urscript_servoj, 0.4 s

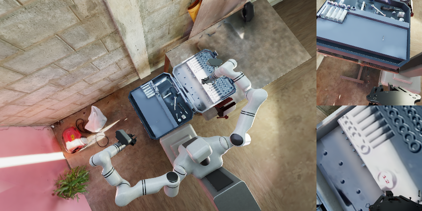R joints 64 49 -141 -53 -70 -88 219, 398 -353 66, 4 8 -100, -52 -85 -9, 1. L joints -43 -42 108 60 62 105 -109, 314 325 128, 1 -41 -91, -97 -24 10, 19. Camera 320 122 1086, 11 -6 -99, -51 -86 0
servoj([1.1216, 0.8543, -2.4579, -0.9294, -1.2135, -1.5275, 3.8223]) # right
rq_move(249) # right
servoj([-0.7488, -0.7264, 1.8818, 1.0410, 1.0743, 1.8280, -1.8982]) # left
rq_move(177) # left

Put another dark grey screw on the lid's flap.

servoj([0.9479, 0.6928, -2.4556, -1.0239, -1.2080, -1.5188, 3.7659]) # right
rq_move(255) # right
rq_move(176) # left
